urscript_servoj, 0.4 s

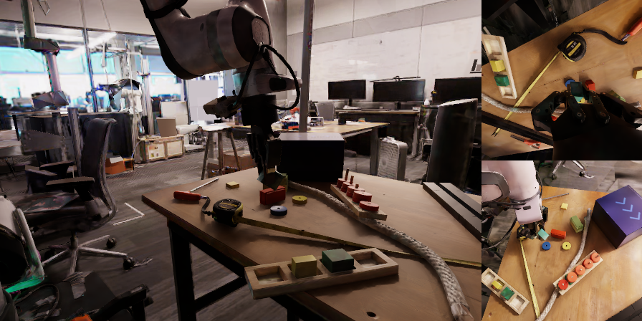R joints 9 5 6 -136 -10 143 47, 505 128 86, 9 -4 -100, 40 92 0, 27. Camera 64 -311 258, 63 75 -22, 76 -65 -3
servoj([0.1609, 0.0811, 0.1090, -2.3691, -0.1793, 2.4991, 0.8184])
rq_move(178)

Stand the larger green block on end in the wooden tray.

servoj([0.0700, 0.1029, 0.0581, -2.2848, 0.0136, 2.2747, 0.5312])
rq_move(255)
